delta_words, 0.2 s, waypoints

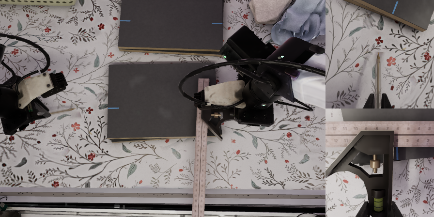R 154 803 242, -13 99 -2, 6 3 100, 26. L -257 813 246, 46 88 7, 37 -12 -92, 7. Camera 875, -1 95 30, 100 1 0

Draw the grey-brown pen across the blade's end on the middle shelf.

R right 50 up 30 away 20 tipaway 2 ccw 5 tipleft 5 close 26 L right 14 up 12 away 16 tipaway 9 cw 2 tipright 12 close 7
